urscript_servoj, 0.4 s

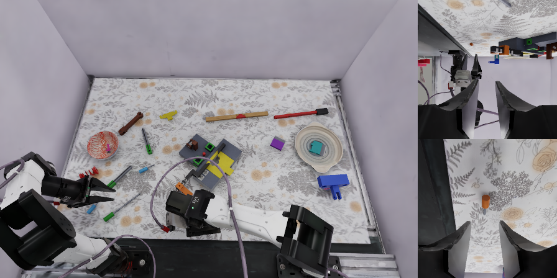R joints 70 111 82 -60 -1 -28, 126 2 60, 0 1 -100, 99 14 0, 36. L joints 41 96 62 -85 29 -42, 187 332 131, 1 -64 -77, 100 2 0, 23. Camera -5 10 909, 46 2 -89, 2 -100 0
servoj([1.2230, 1.9427, 1.4229, -1.0439, -0.0132, -0.4814]) # right
rq_move(156) # right
servoj([0.7150, 1.6772, 1.0855, -1.4812, 0.5022, -0.7405]) # left
rq_move(193) # left

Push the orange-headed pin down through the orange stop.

servoj([1.2104, 1.9607, 1.3914, -1.0050, -0.0086, -0.4352]) # right
rq_move(158) # right
